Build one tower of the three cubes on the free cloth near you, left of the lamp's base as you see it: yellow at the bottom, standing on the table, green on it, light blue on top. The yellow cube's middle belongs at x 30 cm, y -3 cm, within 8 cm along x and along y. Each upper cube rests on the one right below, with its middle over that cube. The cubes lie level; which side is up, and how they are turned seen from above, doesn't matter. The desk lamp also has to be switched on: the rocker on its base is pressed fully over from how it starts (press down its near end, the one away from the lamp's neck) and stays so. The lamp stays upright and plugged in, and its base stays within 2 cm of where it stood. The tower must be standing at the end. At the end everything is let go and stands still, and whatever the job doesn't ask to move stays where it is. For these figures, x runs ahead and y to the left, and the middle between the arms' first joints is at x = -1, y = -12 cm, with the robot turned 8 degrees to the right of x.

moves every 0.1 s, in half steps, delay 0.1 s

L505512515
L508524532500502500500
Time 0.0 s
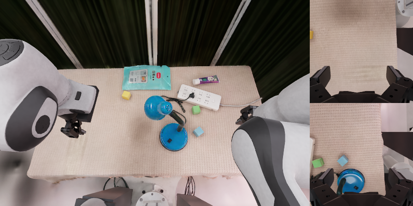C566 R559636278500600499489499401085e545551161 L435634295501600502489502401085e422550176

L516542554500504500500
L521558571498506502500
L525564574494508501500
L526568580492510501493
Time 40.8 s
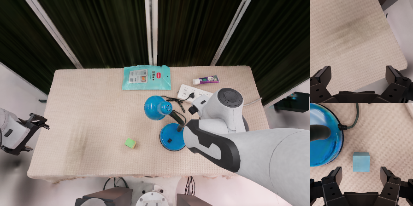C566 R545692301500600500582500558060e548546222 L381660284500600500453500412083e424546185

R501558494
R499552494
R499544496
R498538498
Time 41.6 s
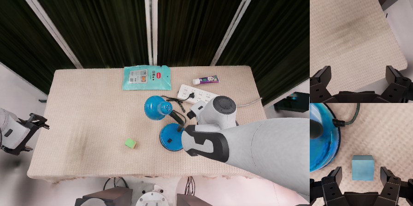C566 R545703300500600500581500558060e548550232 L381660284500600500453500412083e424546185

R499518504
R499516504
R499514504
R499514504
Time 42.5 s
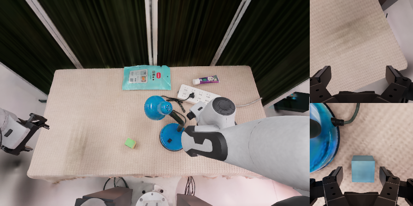C566 R545704300500600500582500558049e548550233 L381660284500600500453500412083e424546185

R499510504500500500460
R499508504500500500474
R500506502500500500474
R500504502500500500474
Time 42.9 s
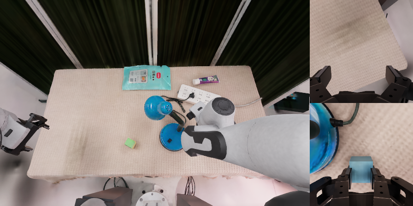C566 R545705300500600500582500558026e548551234 L381660284500600500453500412083e424546185

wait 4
R500480500
R498456500
R495420493500510500490
R491384482500518500490
R485360471500534500490
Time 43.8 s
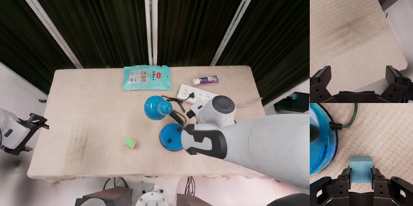C566 R545703301500600500582500557026e548550232 L381660284500600500453500412083e424546185

R479350459500546500490
R473358446500552500490
R471372436500554500490
R470388429500556500490
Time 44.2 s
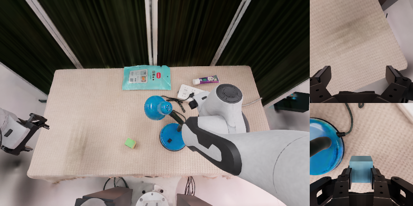C566 R542685301500600500592500538026e548545216 L381660284500600500453500412083e424546185

R469400427500556500490
R465408428502556500490
R463412428502558502490
R460416430502558502490
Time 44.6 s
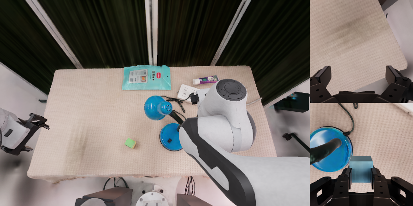C566 R537672297501600500599499512026e548542201 L381660284500600500453500412083e424546185

R458418429500558502490
R456424433500558500490
R453430434500558500490
R449436438502558500490
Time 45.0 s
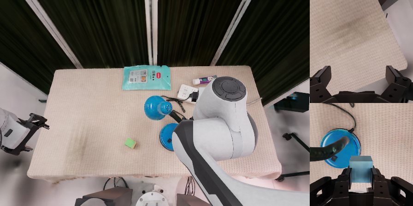C566 R531662292501600500599499483026e547543189 L381660284500600500453500412083e424546185

R446442441502556500490
R441448444500556500490
R439454448500558502490
R435460453500558502490
